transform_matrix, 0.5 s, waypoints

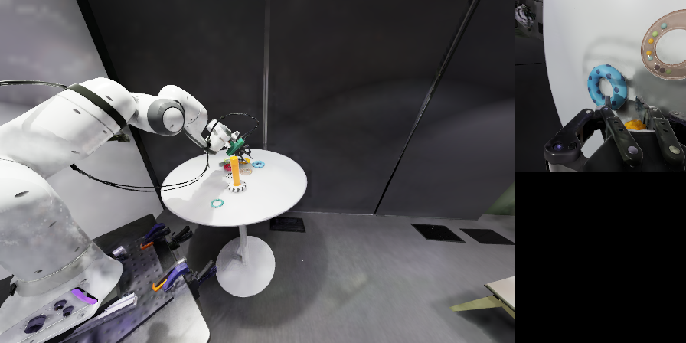R 815 244 60, 56 -33 -76, -66 38 -65, 37. Camera 192 -485 498, 61 63 -49, 72 -70 -1
matrix: -0.505 -0.659 0.558 0.815 -0.863 0.381 -0.332 0.244 0.006 -0.649 -0.761 0.060; gripper: 0.037

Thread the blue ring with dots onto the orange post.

matrix: -0.501 -0.655 0.566 0.842 -0.866 0.379 -0.327 0.233 -0.001 -0.654 -0.757 0.018; gripper: 0.036
